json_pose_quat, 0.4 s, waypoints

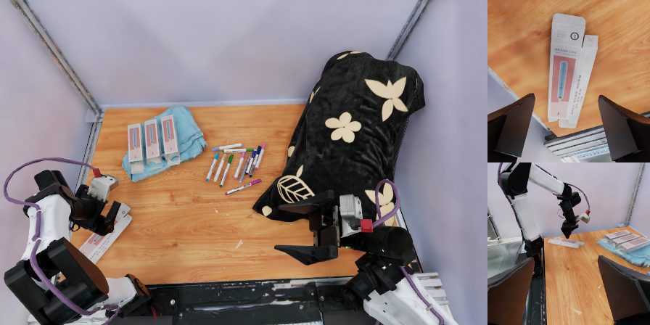R 127 -72 335, 15 95 26, 99 -15 -2, 81. L 223 452 81, 27 -11 -96, -44 -90 -3, 87. Camera -34 21 902, 49 -2 -87, -2 -100 1
{"right": {"position": [0.127, -0.072, 0.335], "rotation": [0.521, -0.465, -0.392, -0.599], "gripper": 0.081}, "left": {"position": [0.223, 0.452, 0.081], "rotation": [0.021, 0.963, -0.225, 0.145], "gripper": 0.087}}

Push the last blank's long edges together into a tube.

{"right": {"rotation": [0.521, -0.464, -0.392, -0.599], "gripper": 0.082}, "left": {"position": [0.218, 0.455, 0.065], "rotation": [0.020, 0.946, -0.287, 0.150], "gripper": 0.088}}
